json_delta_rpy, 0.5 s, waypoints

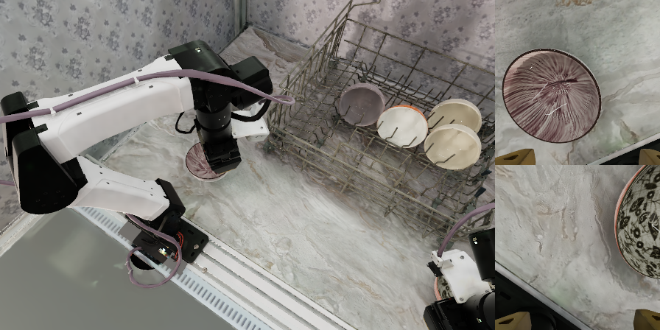R 116 -253 130, 13 -6 -99, 72 -68 14, 56. L 158 256 161, 13 9 -99, -58 -80 -15, 55. Camera -127 9 706, 45 28 -85, 54 -84 1

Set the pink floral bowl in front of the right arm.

{"right": {"position": {"x": -4.0, "y": -6.0, "z": 7.3}, "rotation": {"roll": -1.5, "pitch": 0.0, "yaw": -1.0}, "grip": 0.61}, "left": {"position": {"x": -4.1, "y": 3.2, "z": 6.7}, "rotation": {"roll": 1.3, "pitch": 0.4, "yaw": 0.3}, "grip": 0.60}}
